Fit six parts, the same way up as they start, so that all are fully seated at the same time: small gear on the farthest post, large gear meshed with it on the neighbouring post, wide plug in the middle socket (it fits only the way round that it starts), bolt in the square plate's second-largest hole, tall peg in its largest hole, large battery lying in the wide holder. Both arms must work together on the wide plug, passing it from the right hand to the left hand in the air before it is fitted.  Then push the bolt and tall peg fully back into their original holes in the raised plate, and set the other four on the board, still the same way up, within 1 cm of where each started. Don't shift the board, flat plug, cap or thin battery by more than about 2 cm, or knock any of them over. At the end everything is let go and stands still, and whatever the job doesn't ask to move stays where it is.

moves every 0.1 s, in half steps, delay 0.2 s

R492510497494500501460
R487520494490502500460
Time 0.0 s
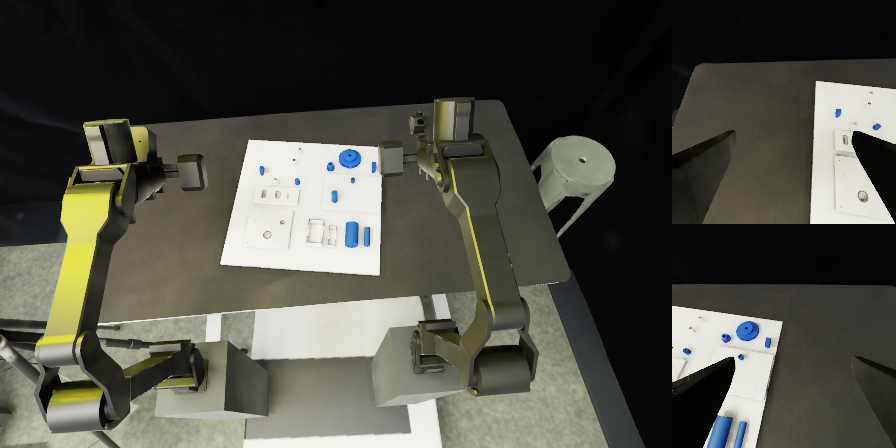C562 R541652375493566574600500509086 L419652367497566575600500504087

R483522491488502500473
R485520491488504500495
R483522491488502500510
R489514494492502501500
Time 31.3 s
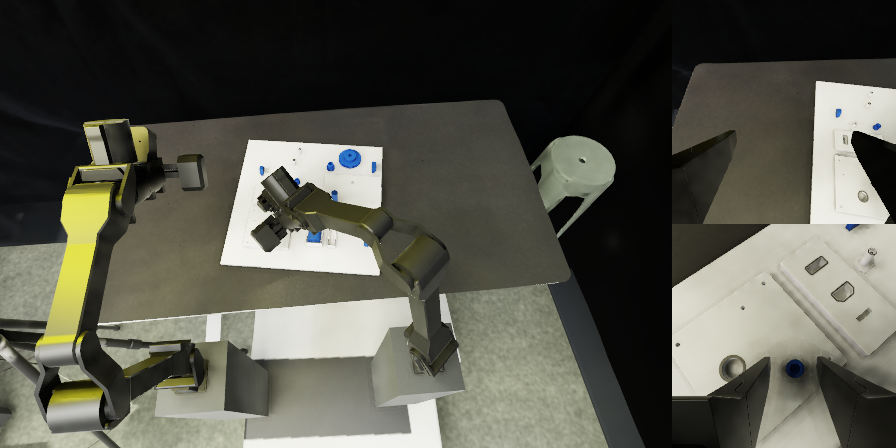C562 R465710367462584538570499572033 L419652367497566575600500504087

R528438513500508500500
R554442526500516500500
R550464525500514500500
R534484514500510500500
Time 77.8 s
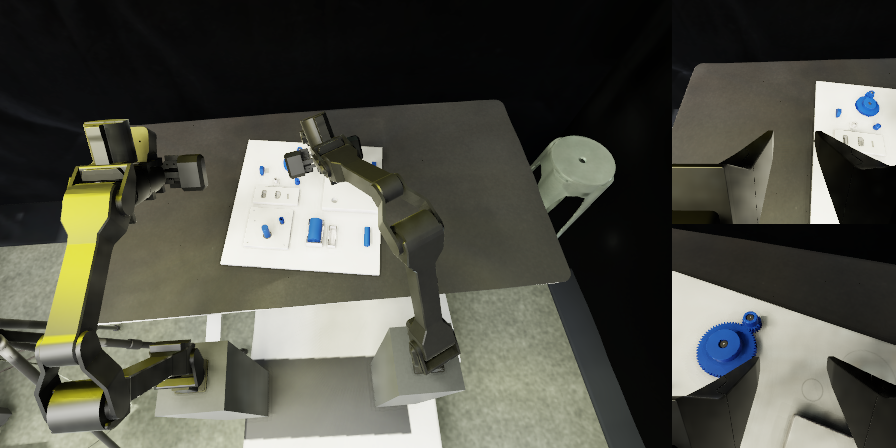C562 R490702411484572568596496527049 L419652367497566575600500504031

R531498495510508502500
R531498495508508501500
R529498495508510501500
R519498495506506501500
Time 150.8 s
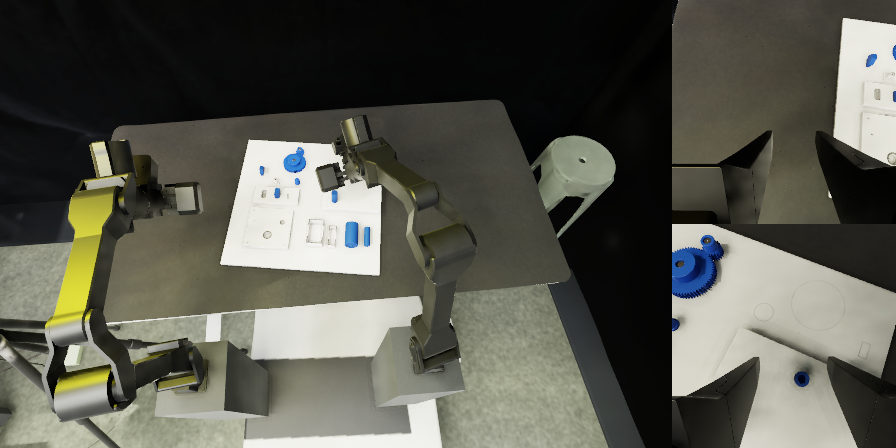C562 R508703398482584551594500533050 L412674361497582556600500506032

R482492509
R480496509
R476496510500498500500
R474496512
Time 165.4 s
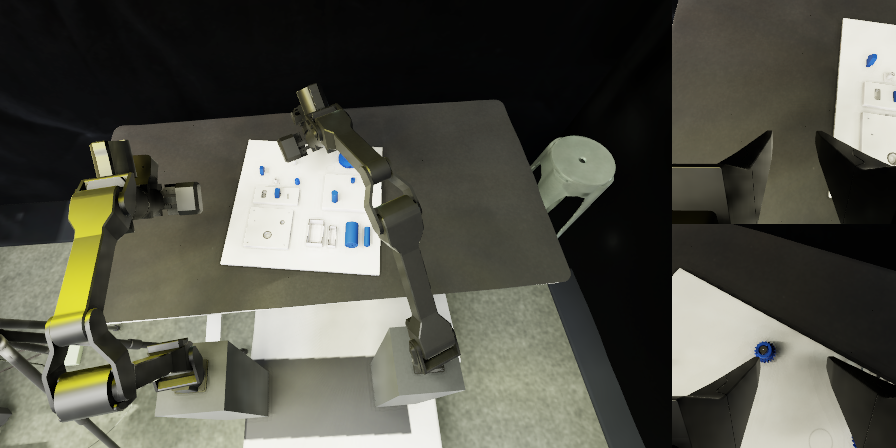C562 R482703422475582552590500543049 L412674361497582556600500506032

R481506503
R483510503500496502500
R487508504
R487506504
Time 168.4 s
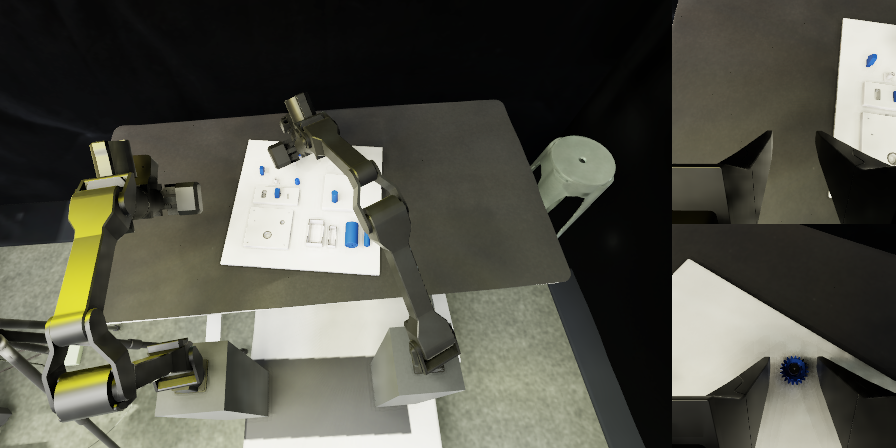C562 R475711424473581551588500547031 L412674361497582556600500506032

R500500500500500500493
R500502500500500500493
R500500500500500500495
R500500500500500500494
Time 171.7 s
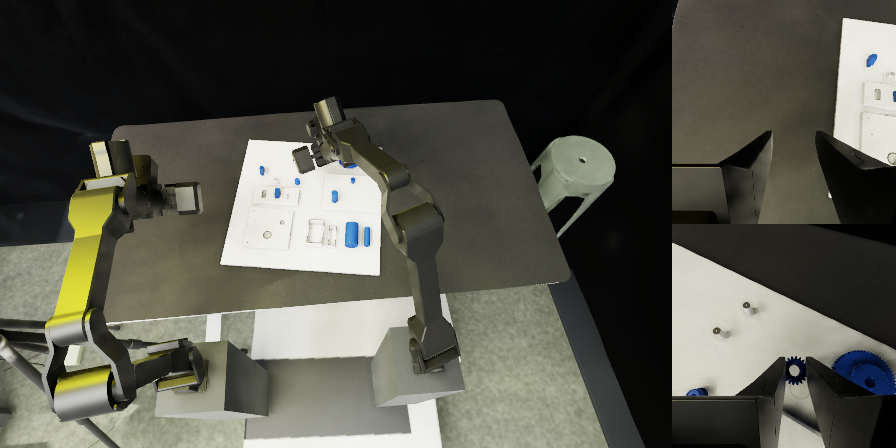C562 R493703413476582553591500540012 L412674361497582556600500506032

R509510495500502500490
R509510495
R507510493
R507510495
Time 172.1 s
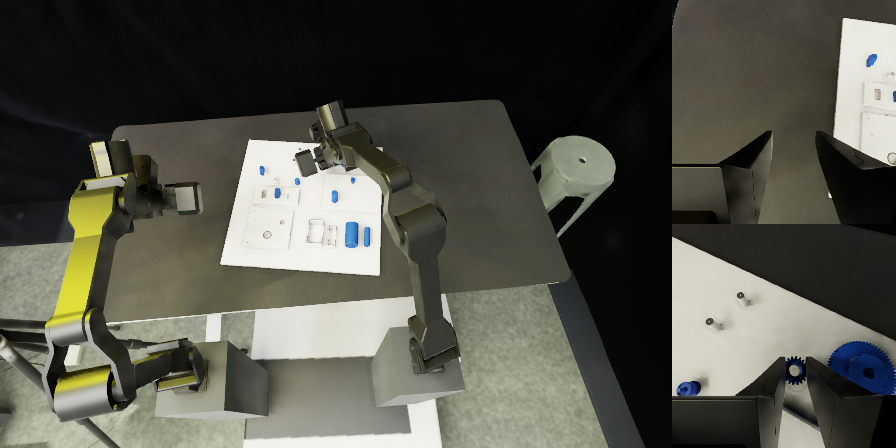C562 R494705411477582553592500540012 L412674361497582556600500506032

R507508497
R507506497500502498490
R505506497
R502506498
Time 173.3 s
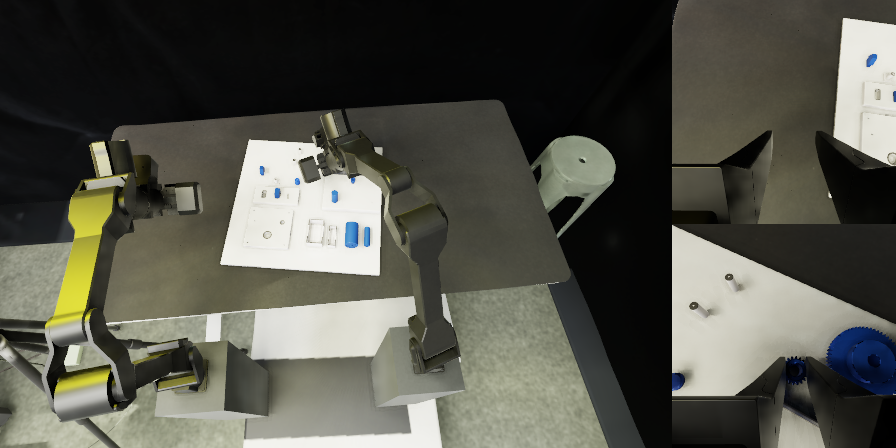C562 R496710410478582553592500539012 L412674361497582556600500506032

R500504498
hold
hold
hold
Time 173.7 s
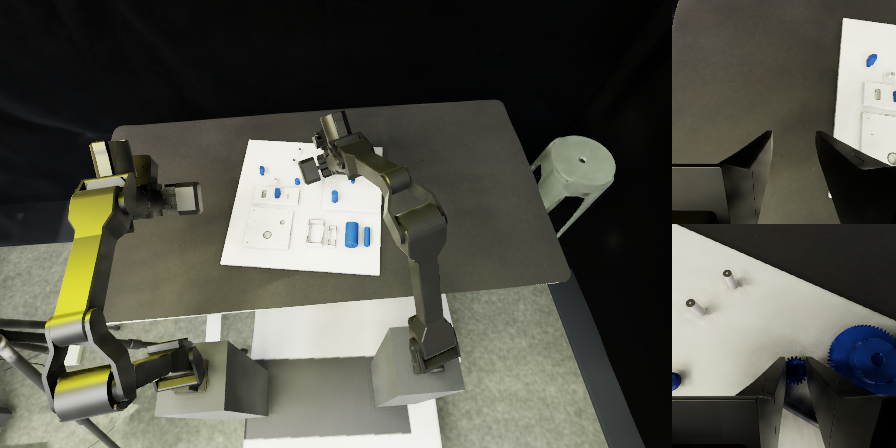C562 R496711410478582553592500539012 L412674361497582556600500506032

R500500500500500500520
R498498500500500500520
R500500500500500500518
hold
R491476494500502500500
R486452489498506500500
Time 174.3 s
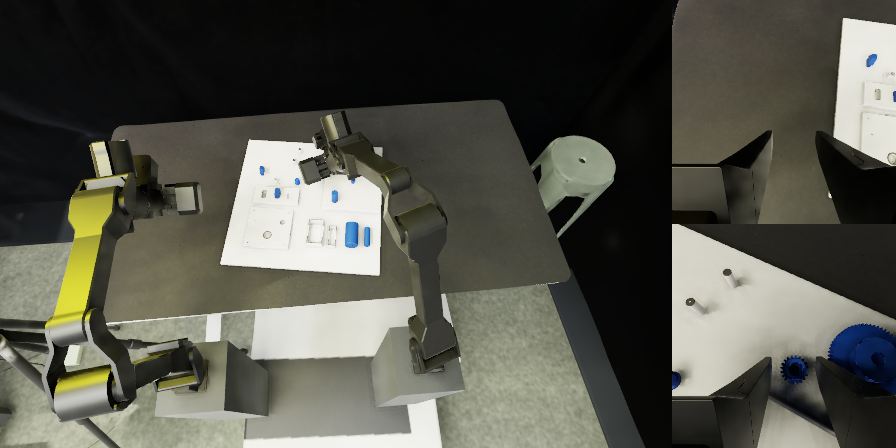C562 R496711410478582553592500539030 L412674361497582556600500506032

R478458486498508502500
R478480486496510501500
R476494484496510501500
R476492484496510499500
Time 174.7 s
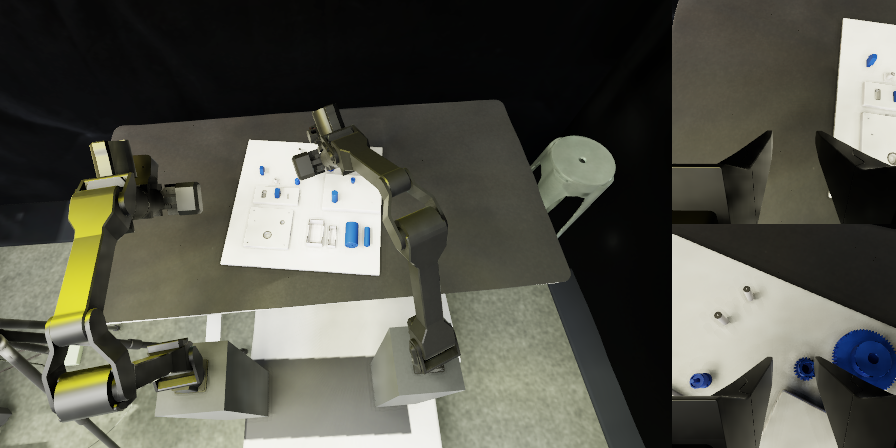C562 R493704408480582553593500536030 L412674361497582556600500506032

R476492486496510501500
R476490486498510502500
R476492486496510501500
R483496491498506500500
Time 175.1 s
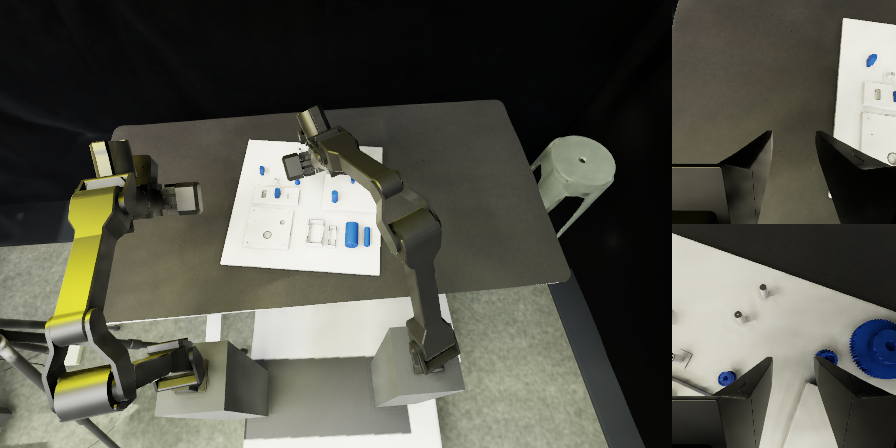C562 R488703405484584552596501529030 L412674361497582556600500506032

R483496491498506500500
R480500486496508499500
R476496486496510501500
R475496483496510501500
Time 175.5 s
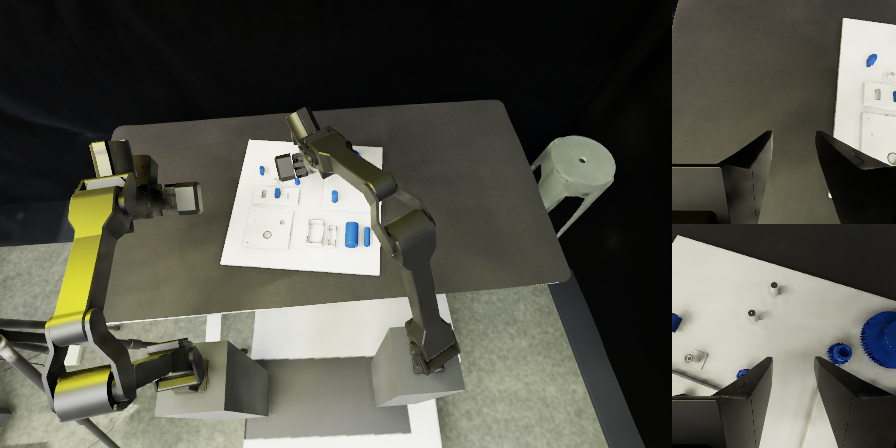C562 R484702403487585551597500524030 L412674361497582556600500506032

R474498485498510502500
R476500486496510501500
R475498483496510501500
R482498487498508500500
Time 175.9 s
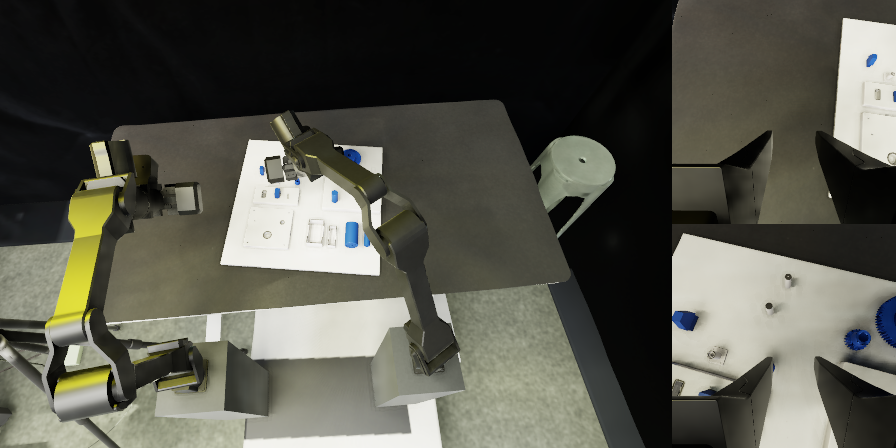C562 R479702399491586550599501517030 L412674361497582556600500506032

R482500489498508500500
R478500488496510501500
R474502485496510501500
R475502483496510499500
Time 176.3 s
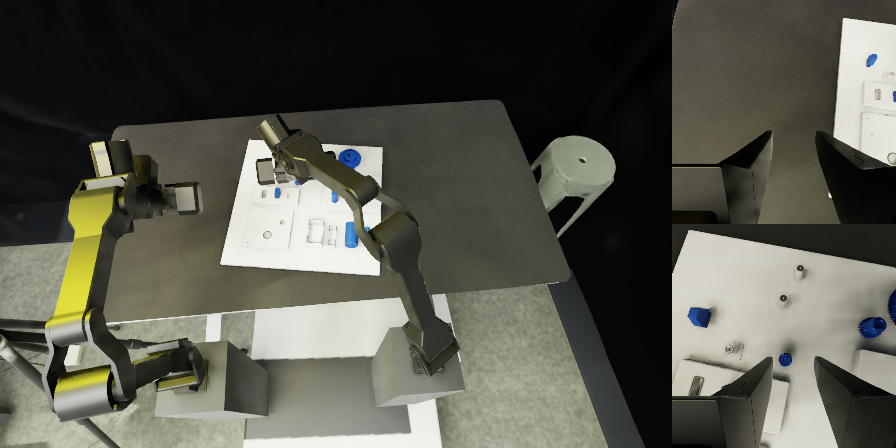C562 R475702396494587548599501510030 L412674361497582556600500506032

R475502483496510499500
R475502483496510501500
R476502484496510501500
R482502489498508500500
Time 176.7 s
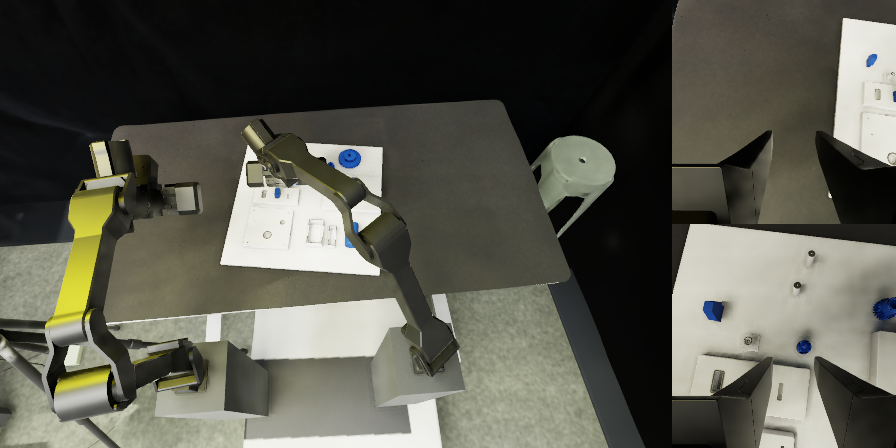C562 R470702393498589546600500504030 L412674361497582556600500506032

R483504491498506500500
R483506491498506502500
R483510491498506502500
R485508491498506500500
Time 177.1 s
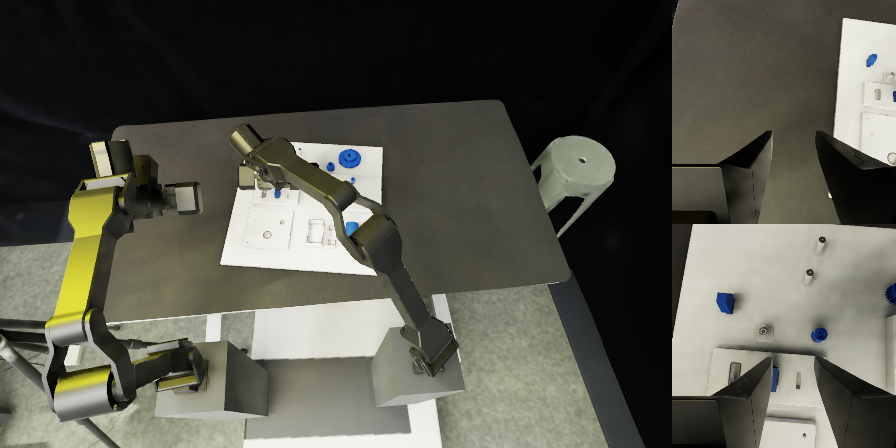C562 R466703390500589545600500499030 L412674361497582556600500506032

R487508492498506500500
R487506492
R489506494498504502500
R491506496498504500500
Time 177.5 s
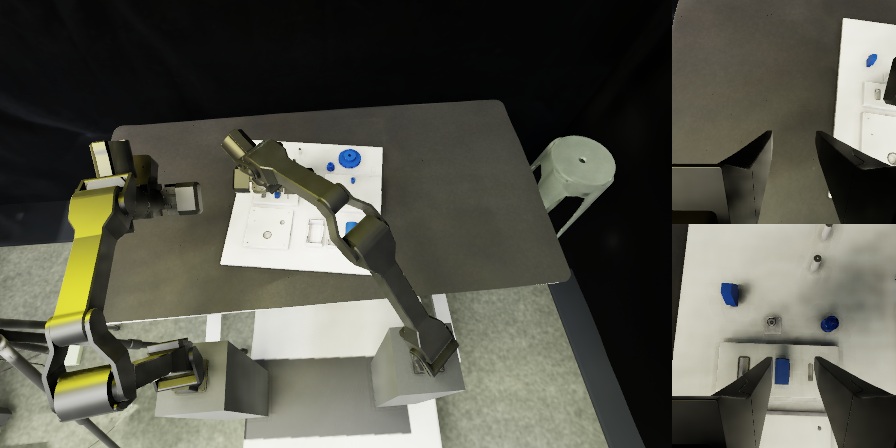C562 R464705389502590544600500495030 L412674361497582556600500506032

R491504496
R496506497
R498508500
R500510500
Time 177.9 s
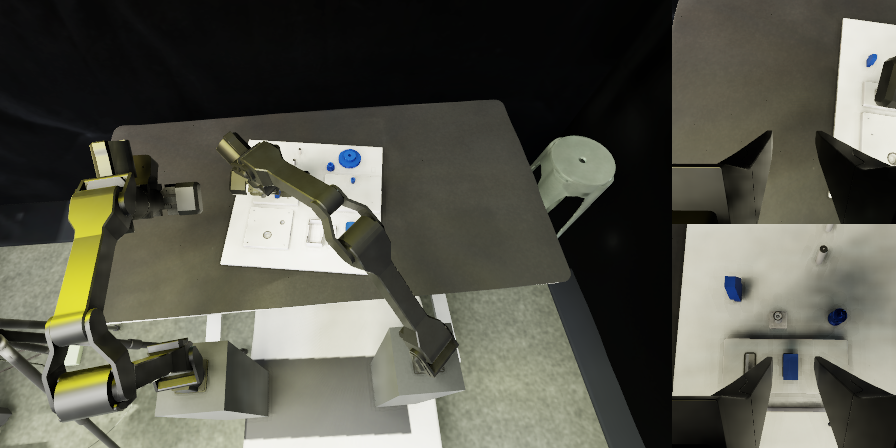C562 R462706388503590543600499493030 L412674361497582556600500506032

R500508500
R500508500
R498506502
R500510500
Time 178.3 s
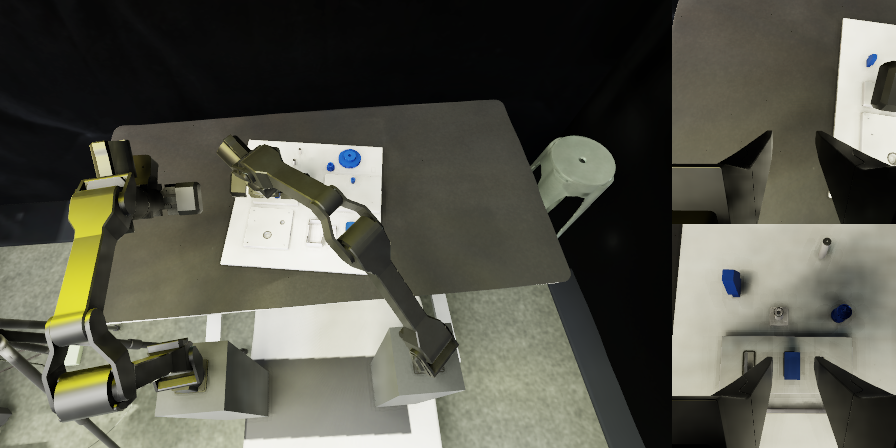C562 R462708388504590543600499493030 L412674361497582556600500506032

R500510500
R498508500
R498506502
R500508502
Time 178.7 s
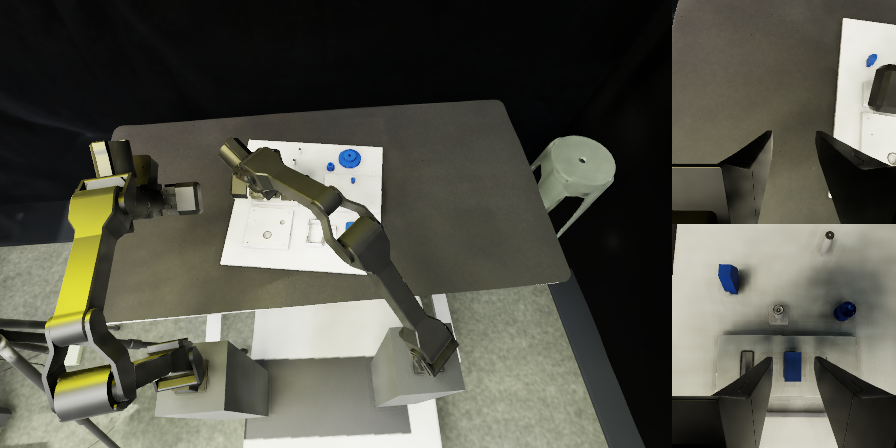C562 R462710388503590543600499493030 L412674361497582556600500506032

R502506500
hold
hold
hold
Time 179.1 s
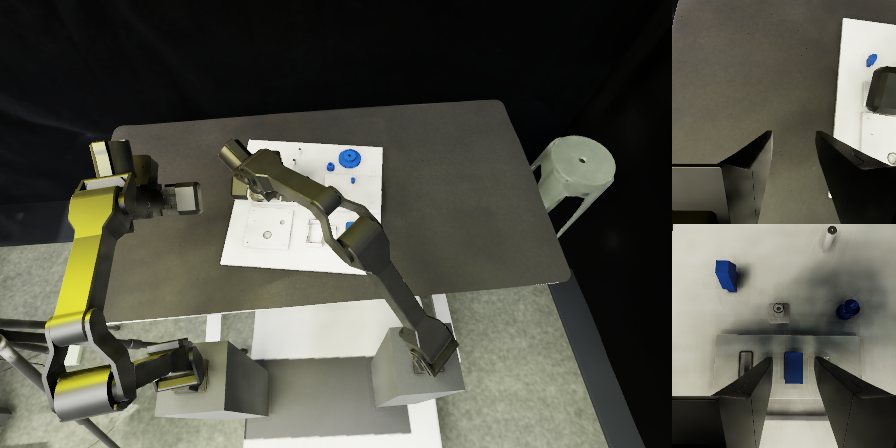C562 R462711388504590543600499493030 L412674361497582556600500506032

hold
R498498500500502502495
R498498500500502502495
R500498500500500500493
R500500500500500500493
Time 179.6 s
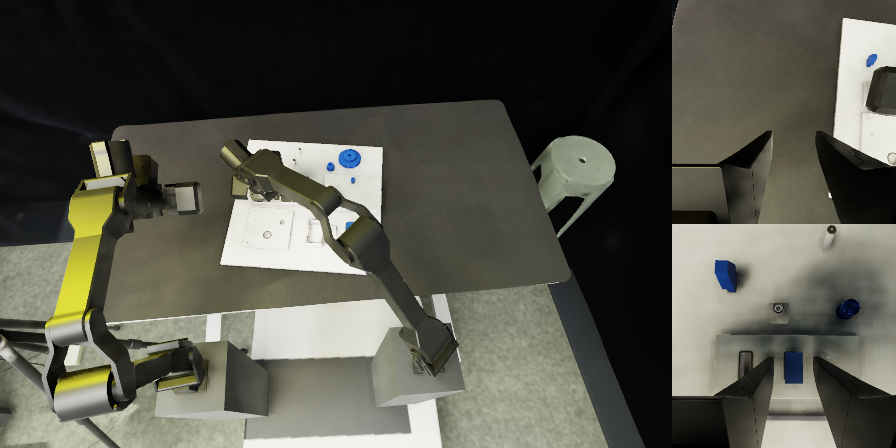C562 R462711388503590543600500493025 L412674361497582556600500506032

R500500500500500500493
R500500500500500500495
R500500500500500500494
R500500500500500500495
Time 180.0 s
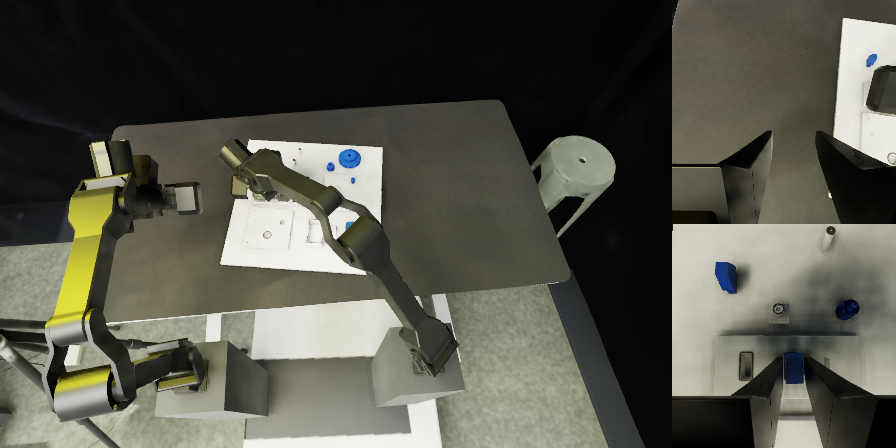C562 R462711388503590543600500492013 L412674361497582556600500506032

R500500500500500500495
R500500500500500500495
R500500500500500500506
hold
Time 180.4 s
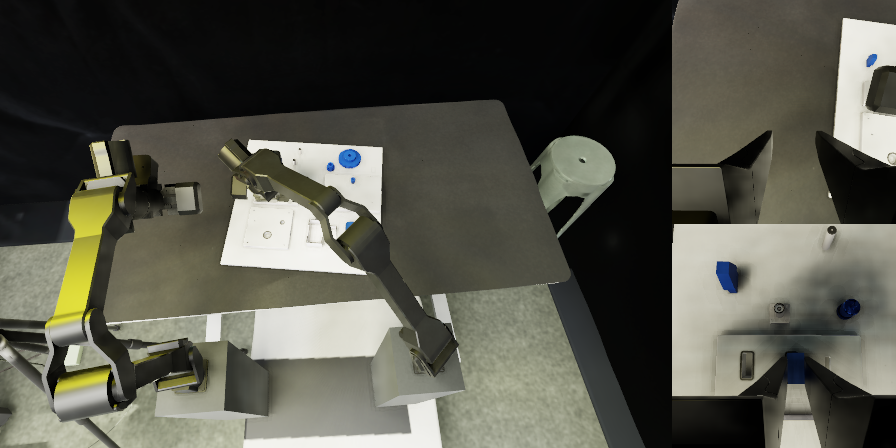C562 R462711388503590543600500492009 L412674361497582556600500506032

hold
hold
R502484500500500500490
R502466498
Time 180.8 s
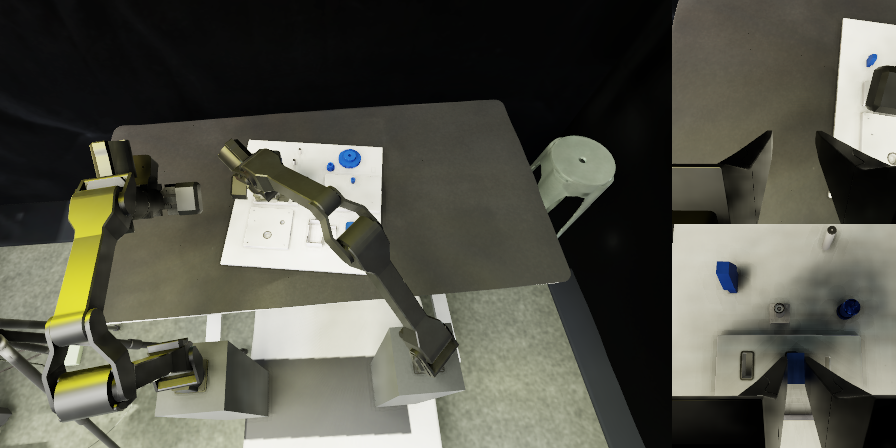C562 R462711388503590543600500492009 L412674361497582556600500506032

R514470502
R523482506
R529490509
R527492509
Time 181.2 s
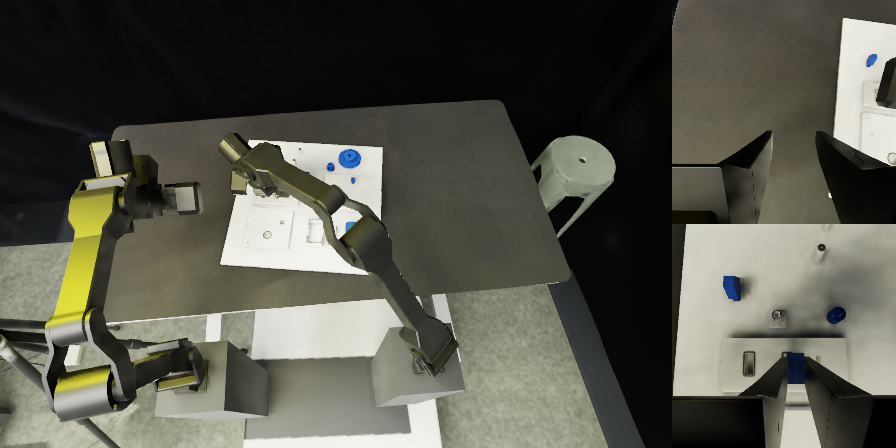C562 R463706388503590543600500492009 L412674361497582556600500506032

R523492508
R525494508
R527496509
R529496509
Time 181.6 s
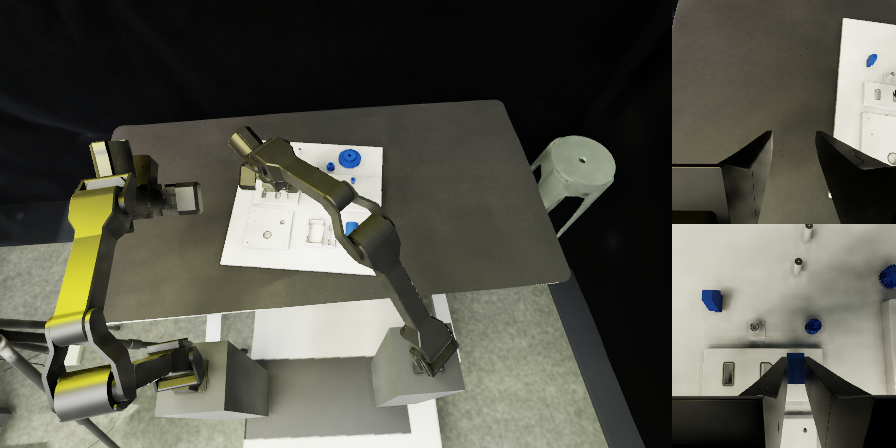C562 R469704390503590543600500492009 L412674361497582556600500506032

R529498509500498498492
R529498509
R527498507
R529498507
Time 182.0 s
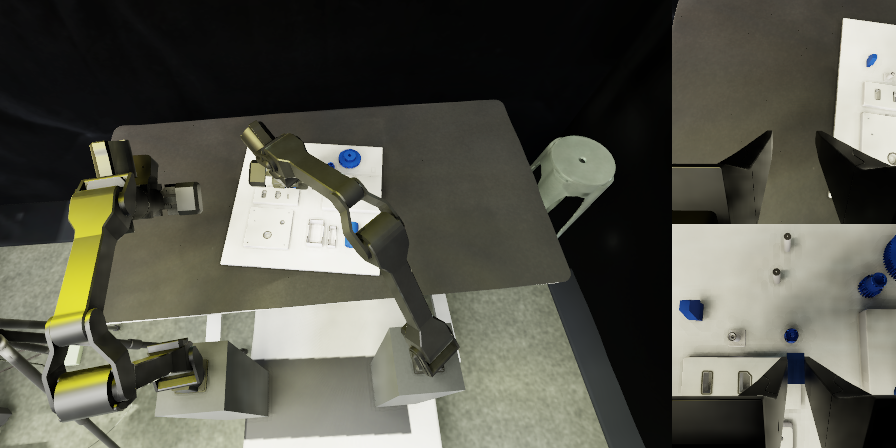C562 R474703392503590543600500493009 L412674361497582556600500506032

R519498507
R519500507
R523500508
R527498509
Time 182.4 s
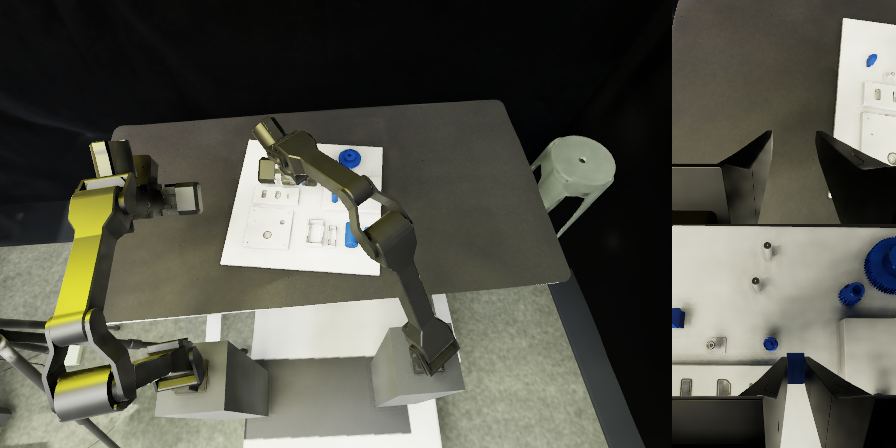C562 R479703393503590543600500493009 L412674361497582556600500506032

R531500510
R529498509
R527498509
R529498509
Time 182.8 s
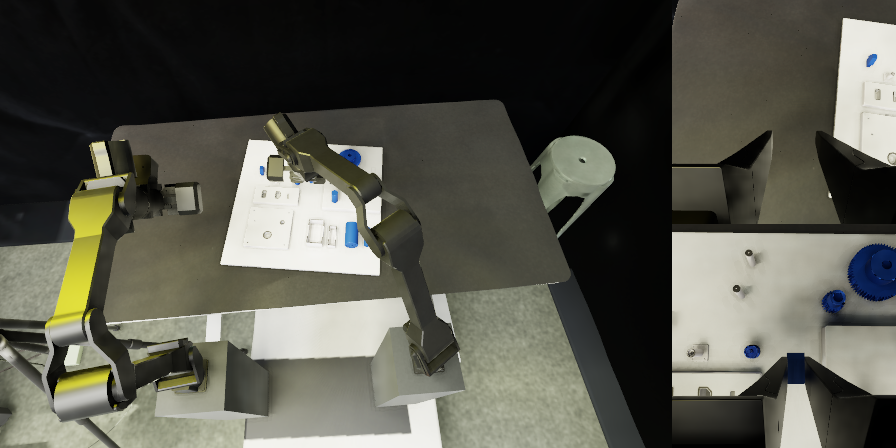C562 R484703395503590543600500493009 L412674361497582556600500506032

R523500506
R521500506
R523500508502498500492
R527500509
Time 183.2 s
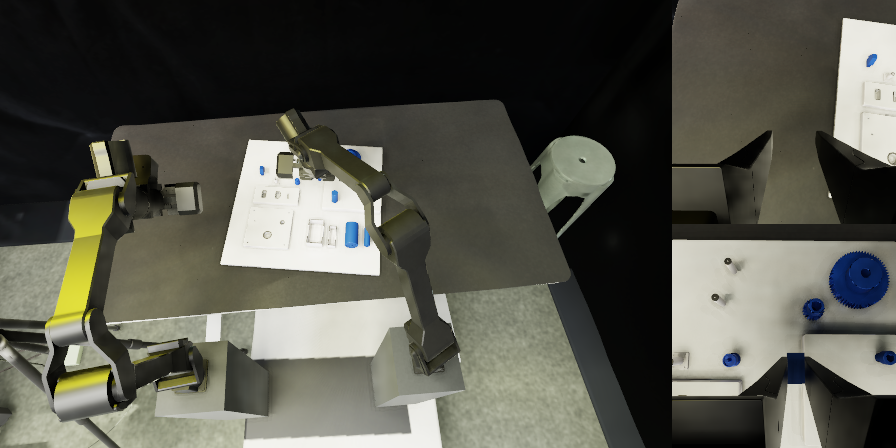C562 R490702396503590543600500493009 L412674361497582556600500506032

R531502510
R529502509
R527502509
R527500509
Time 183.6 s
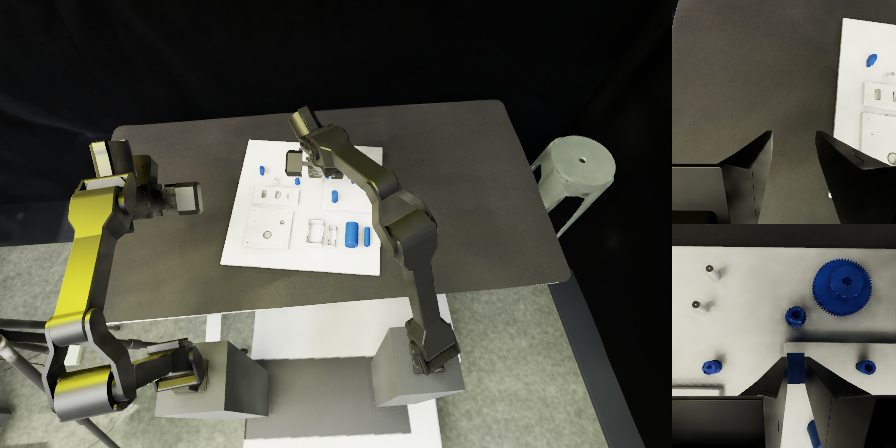C562 R495703398502590543600500493009 L412674361497582556600500506032

R521500506
R523500506
R525500508
R527502509500498498492
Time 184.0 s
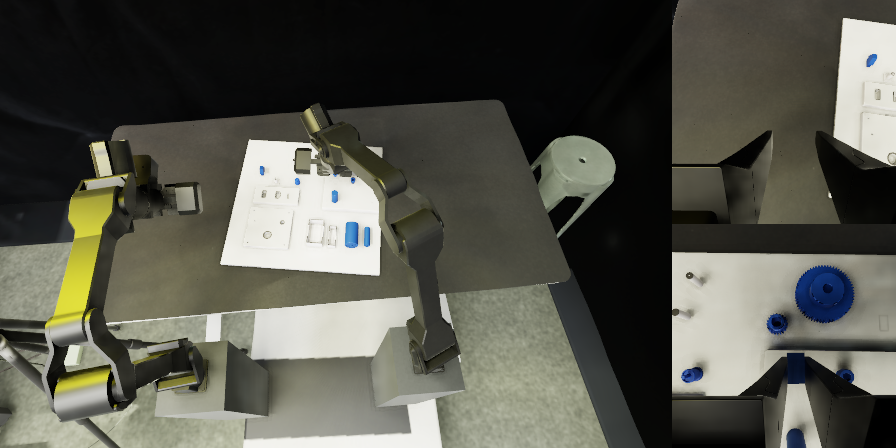C562 R500703400502590543600501494009 L412674361497582556600500506032

R527502509
R529502509
R529502509
R529502509
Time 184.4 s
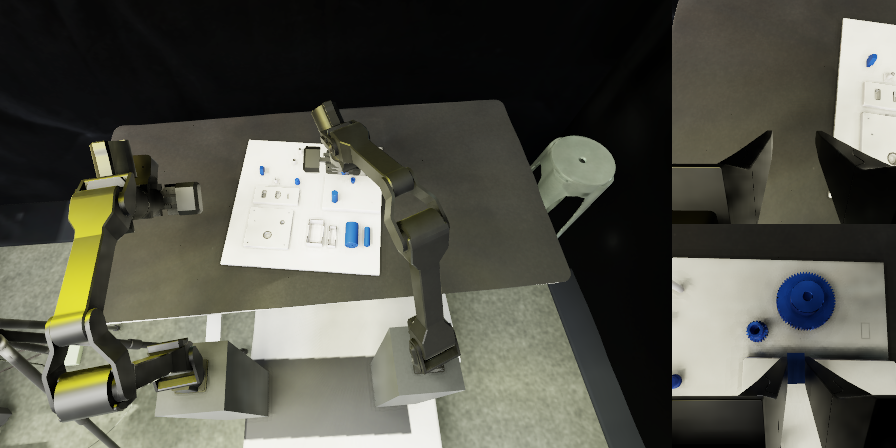C562 R505703401503590543600500494009 L412674361497582556600500506032

R521502506
R521502508
R525504508
R529504509
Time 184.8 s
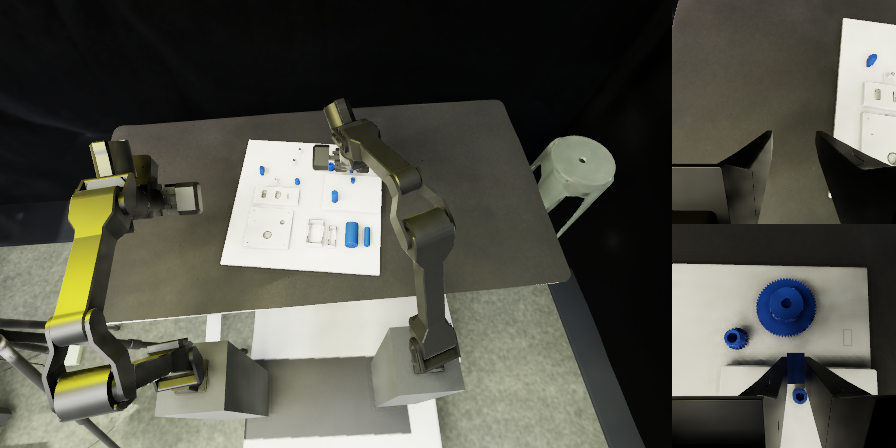C562 R510703403502590543600500494009 L412674361497582556600500506032

R529504509
R527502509
R525502508
R525504508
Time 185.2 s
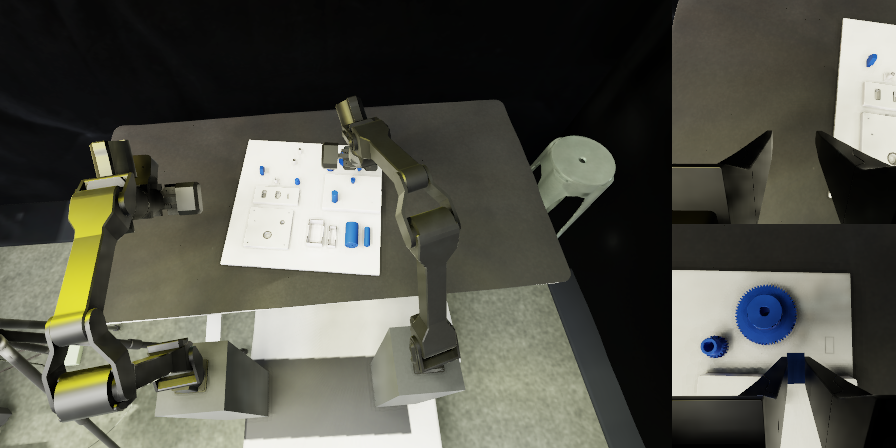C562 R516704405502590543600500494009 L412674361497582556600500506032

R517504505
R514506502500498500492
R515506505
R515506507
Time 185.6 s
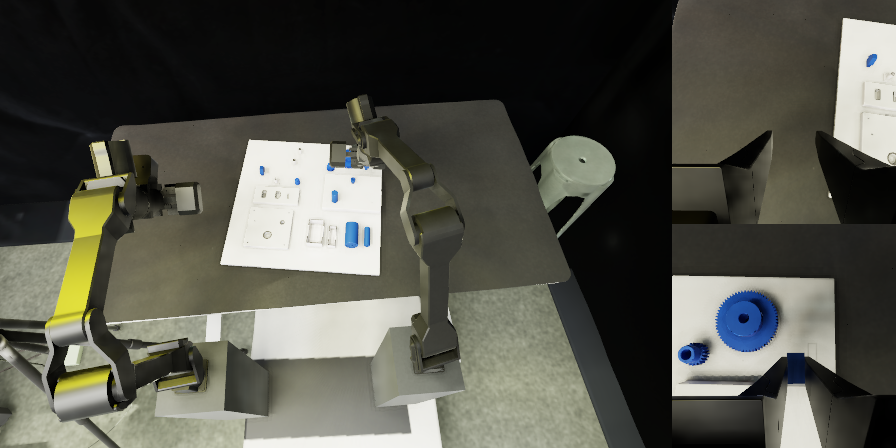C562 R520704406502590543600500494009 L412674361497582556600500506032

R513506504
R511508504
R511506504
R509506504
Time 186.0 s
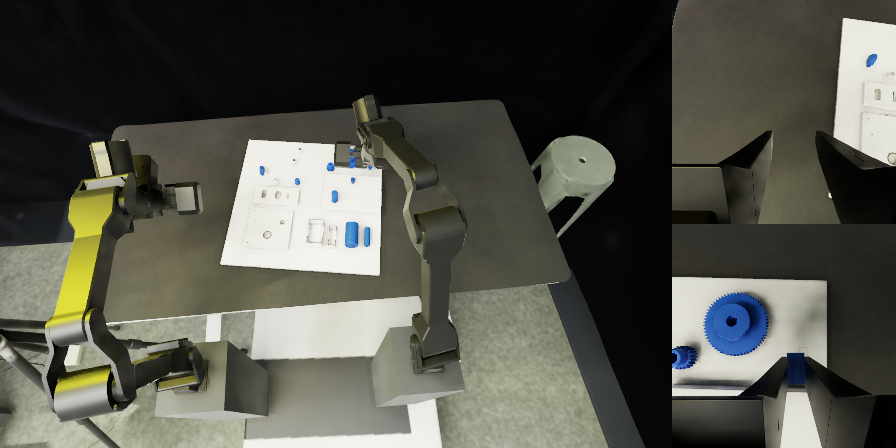C562 R523705407502590543600501495009 L412674361497582556600500506032

R509506504
R510506502
R506504501
R502506500
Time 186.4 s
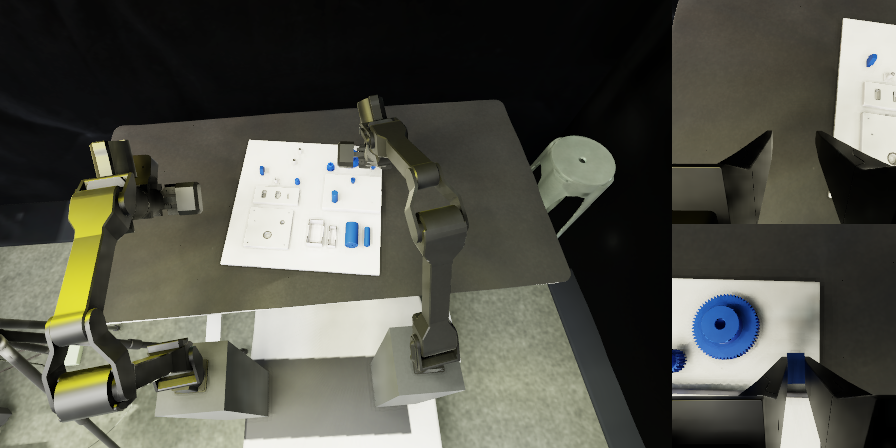C562 R525706408501590543600501495009 L412674361497582556600500506032

R500508502
R500512500
R500510500
R500512500
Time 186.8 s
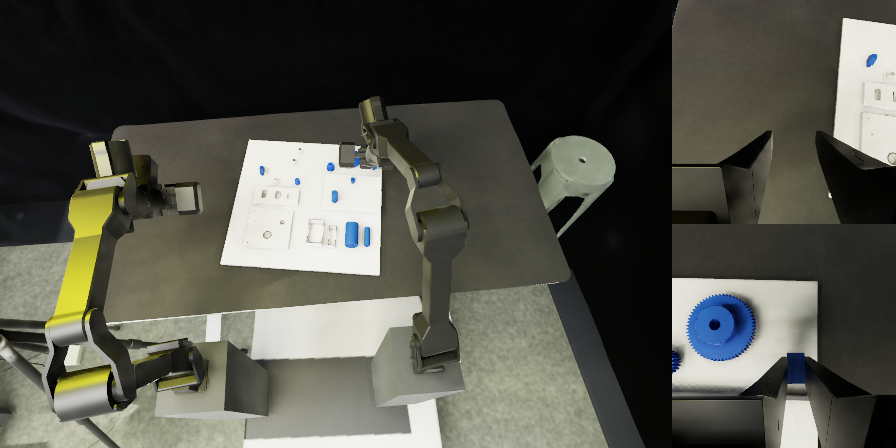C562 R526707408502590543600501495009 L412674361497582556600500506032

R500512500
R500508500
R500508500
R500508500
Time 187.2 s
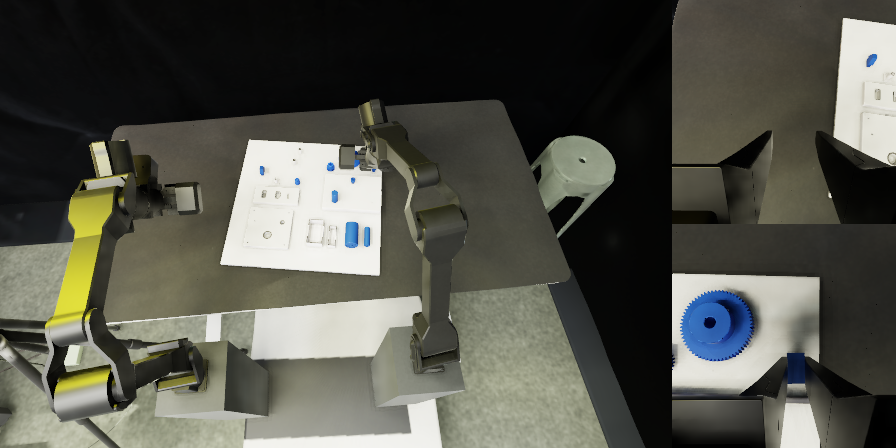C562 R526709408502590543600501495009 L412674361497582556600500506032

R500506500
hold
hold
hold
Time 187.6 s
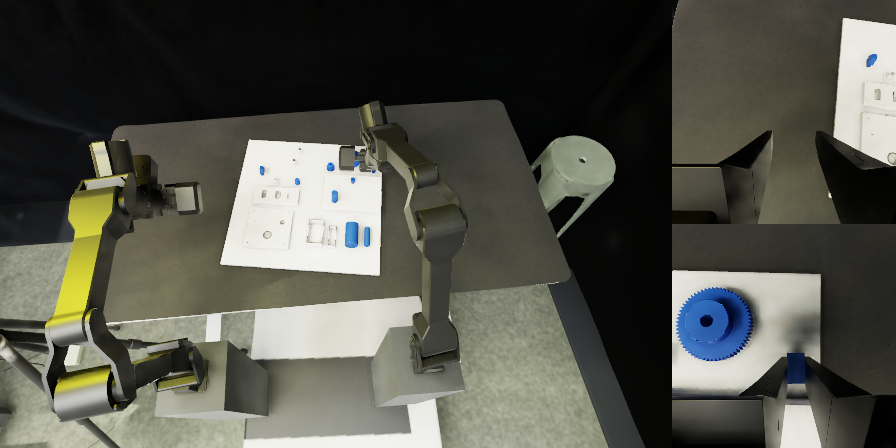C562 R526710408502590543600501495009 L412674361497582556600500506032

hold
R500500500500500498525
R498500500500500498525
R500500500500500500522
hold
R499478496
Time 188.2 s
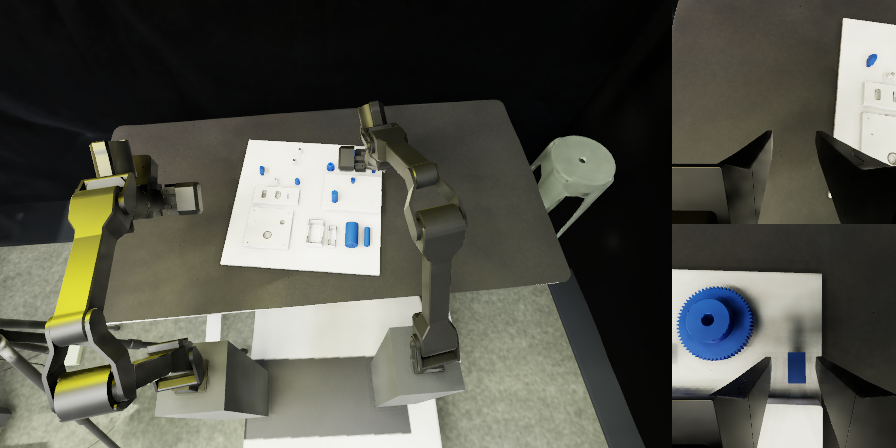C562 R525710408502590543600501495034 L412674361497582556600500506032

R497456491502500500500
R496434477508500501500
R496426465514500500500
R496418455518500499500
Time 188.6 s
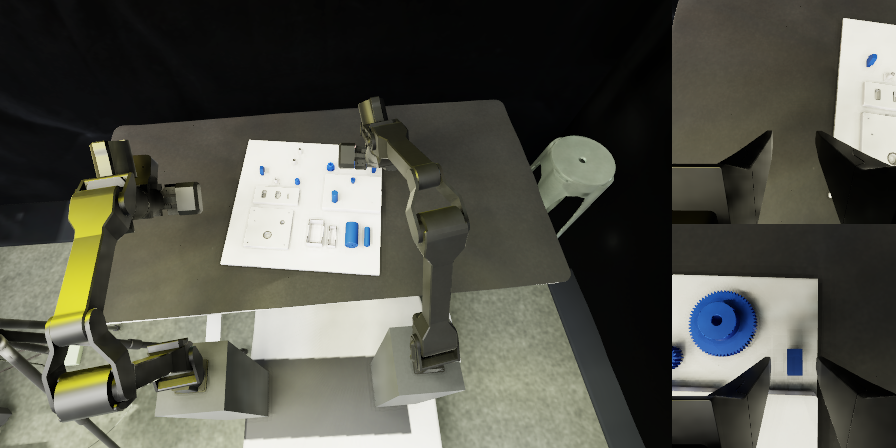C562 R525705406501590544600501495033 L412674361497582556600500506032

R497412449518500499500
R495408448520500500500
R495408446520500500500
R500446467512502500500
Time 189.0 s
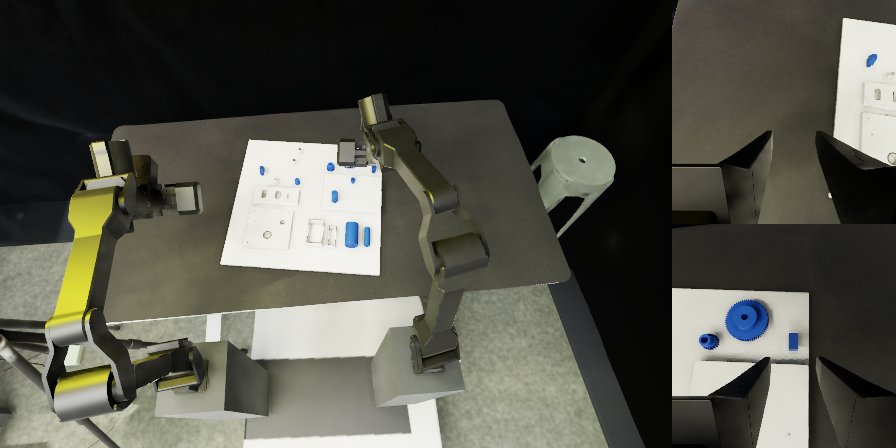C562 R524688398501583555600501496033 L412674361497582556600500506032

R502482490
hold
hold
hold
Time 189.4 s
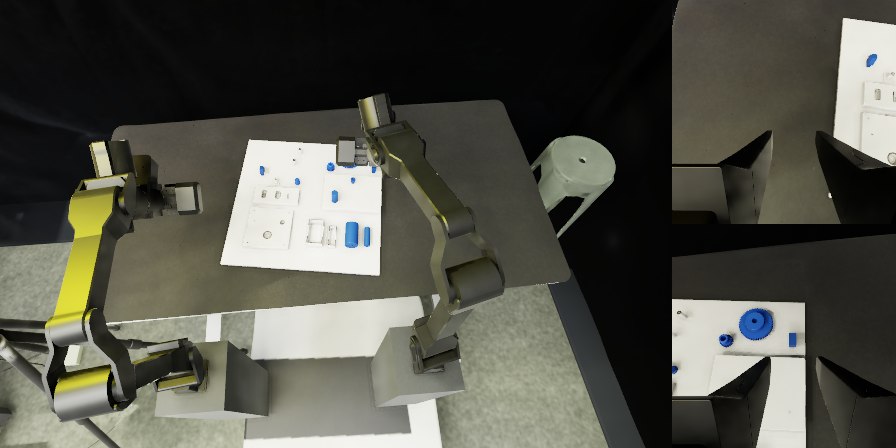C562 R524679393501579561600501496033 L412674361497582556600500506032

hold
hold
hold
hold
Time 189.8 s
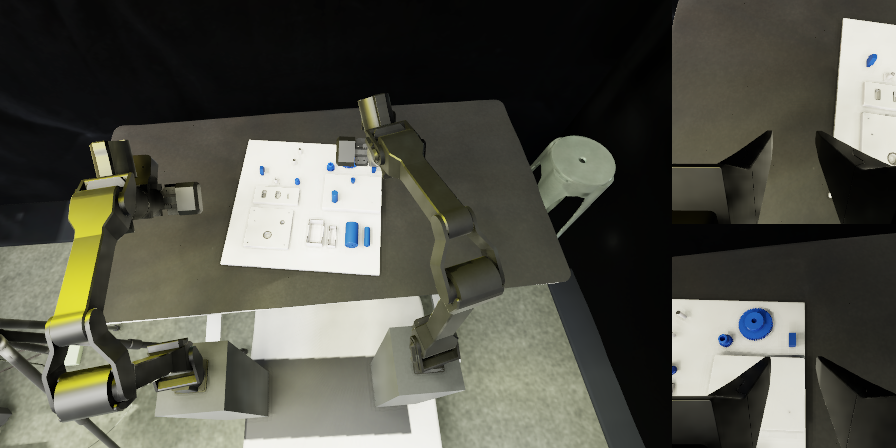C562 R524679393501579561600501496033 L412674361497582556600500506032

hold
hold
hold
hold
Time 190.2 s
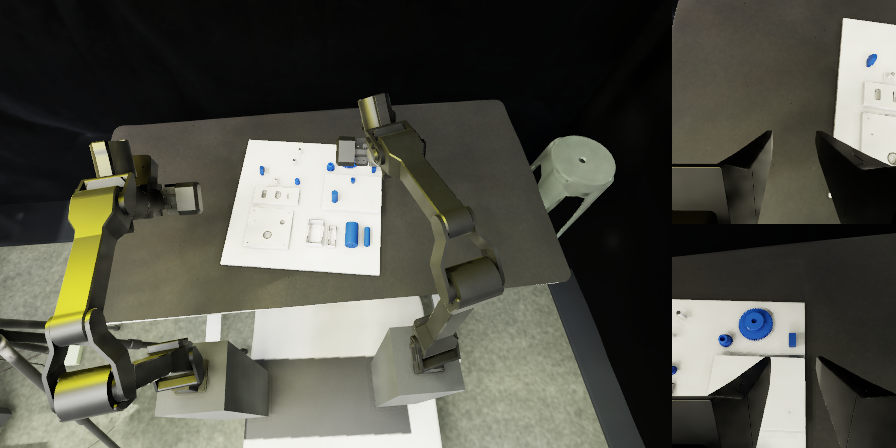C562 R524678393501579561600502496033 L412674361497582556600500506032

hold
hold
hold
